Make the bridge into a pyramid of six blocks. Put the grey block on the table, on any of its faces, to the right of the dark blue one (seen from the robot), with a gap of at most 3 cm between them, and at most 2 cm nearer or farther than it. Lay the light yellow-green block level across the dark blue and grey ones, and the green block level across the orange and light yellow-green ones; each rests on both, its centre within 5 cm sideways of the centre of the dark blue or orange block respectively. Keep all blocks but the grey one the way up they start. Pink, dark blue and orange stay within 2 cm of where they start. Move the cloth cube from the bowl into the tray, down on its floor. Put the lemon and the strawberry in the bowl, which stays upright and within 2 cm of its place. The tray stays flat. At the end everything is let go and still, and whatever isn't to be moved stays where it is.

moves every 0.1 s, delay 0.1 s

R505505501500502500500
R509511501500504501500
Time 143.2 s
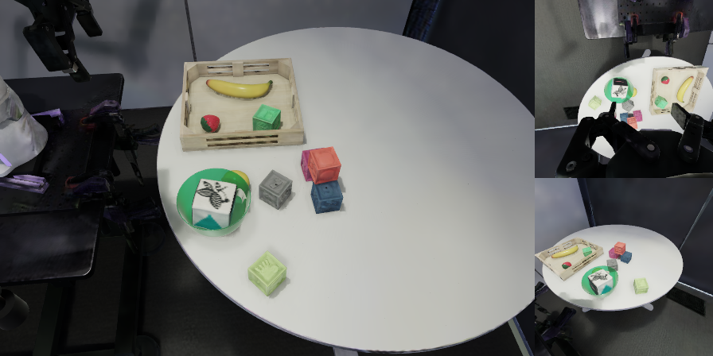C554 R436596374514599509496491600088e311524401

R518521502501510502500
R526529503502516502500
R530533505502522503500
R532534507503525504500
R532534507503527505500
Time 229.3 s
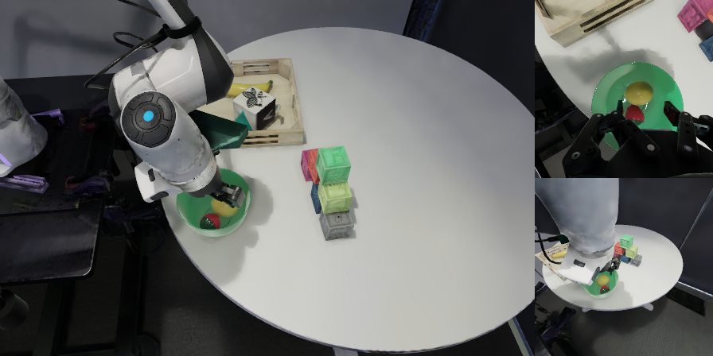C554 R473673367514595527591499459073e400524393

R477459500488499507515
R475460500487499507506
R474461500486499507500
R473461499485499506500
R473461500486500505500
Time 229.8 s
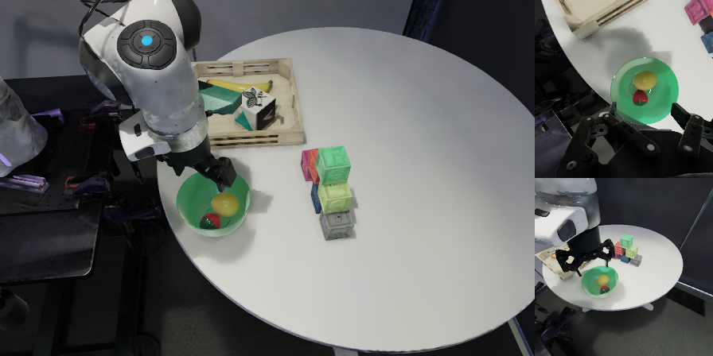C554 R466659367504599511592501460088e385516397

R472462502488500505500
R478472501493500504500
R485483500496500502500
R491492498
R494498496498499502500
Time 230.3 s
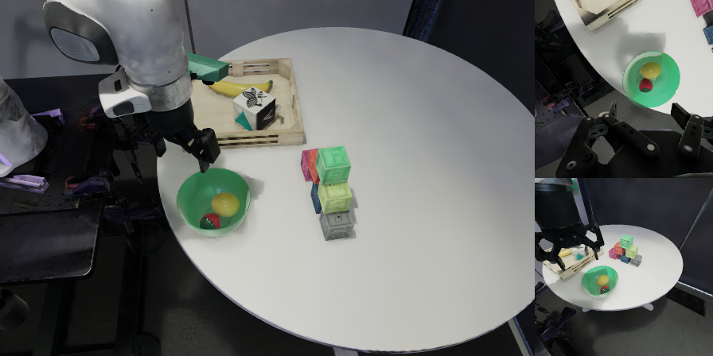C554 R460649368502600501591499459088e371512397

R496500495498499503500
R498500495499499503500
R499500496
R501499497
R503499497
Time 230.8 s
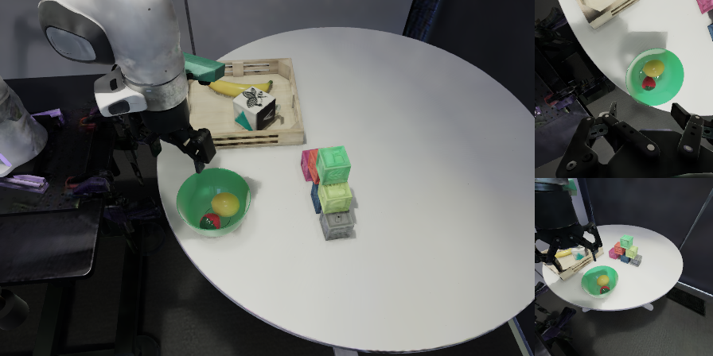C554 R458649368500600501592500460088e370511397

R503499498
R503500498
R502501499
R501502499
R501503499
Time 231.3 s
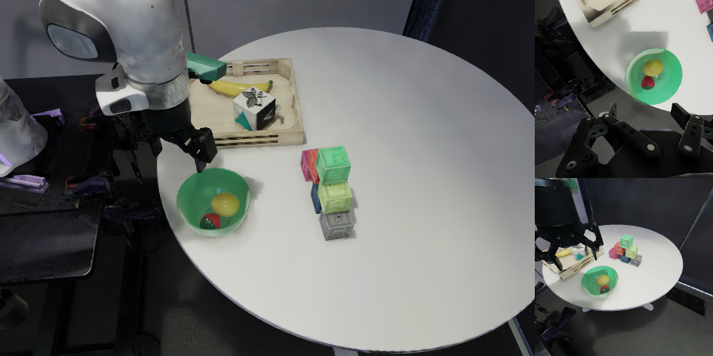C554 R459649367500600501592500460088e370512397

R500502499
hold
hold
hold
hold
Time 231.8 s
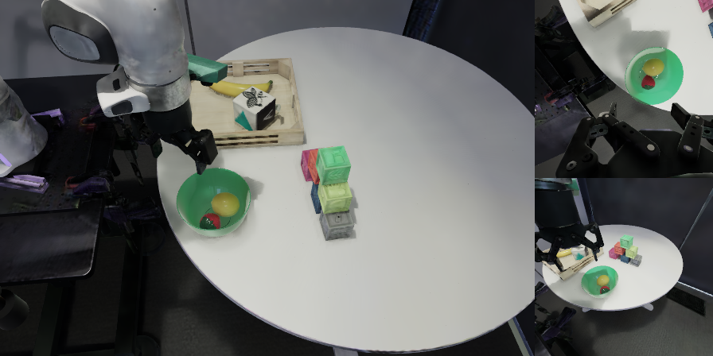C554 R459649367499600500592501460088e371512397

hold
hold
hold
hold
hold
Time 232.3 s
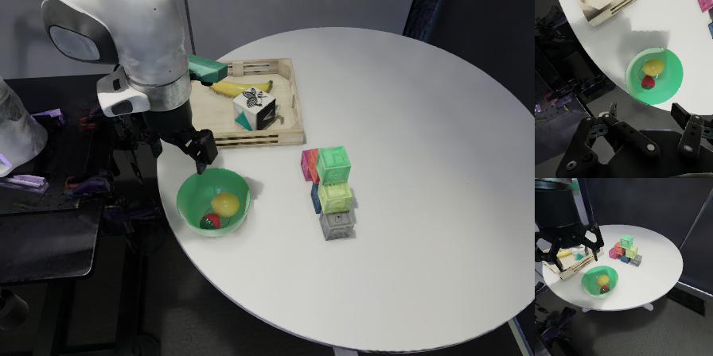C554 R459649367499600500592501460088e371512397

hold
hold
hold
hold
hold
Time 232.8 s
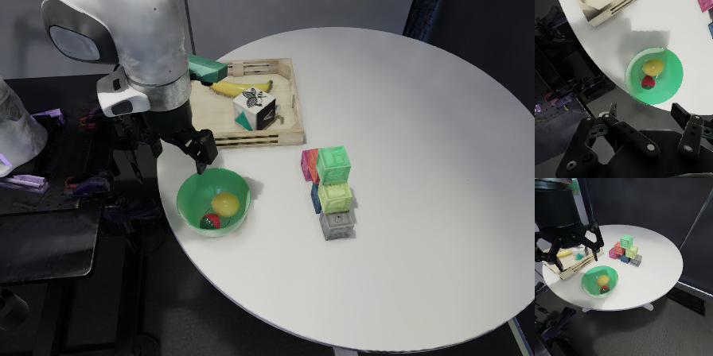C554 R459649367499600500592501460088e371512397

done
